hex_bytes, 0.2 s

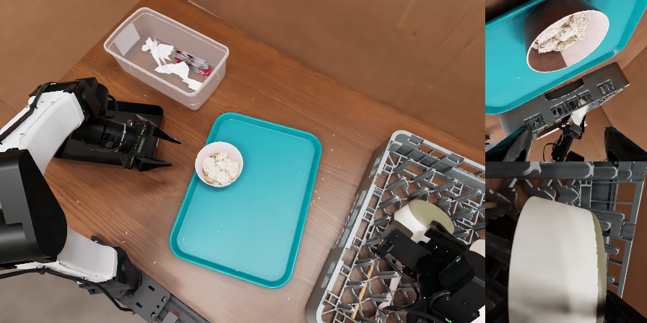R 385 664 102, 37 58 72, 28 -81 51, 49. L -162 617 271, 80 60 -2, 37 -46 81, 45. Camera 773, -1 93 37, 100 1 0

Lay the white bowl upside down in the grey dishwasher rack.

8007FB8018008008007F0800800800800800800797
